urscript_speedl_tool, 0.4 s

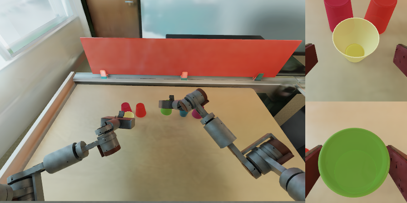R 100 692 623, -15 72 68, 99 13 8, 61. L -161 696 507, 9 72 69, 99 -3 -11, 84. Base. Camera 812, 0 73 68, 100 0 0

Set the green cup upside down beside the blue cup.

speedl(in_tool([-0.015, 0.031, 0.061, -0.14, 0.06, -0.30]), a=5) # right
rq_move(195) # right
speedl(in_tool([-0.010, -0.004, 0.010, 0.04, 0.04, 0.09]), a=5) # left
rq_move(0) # left
set_base([0.000, 0.000, 0.000])
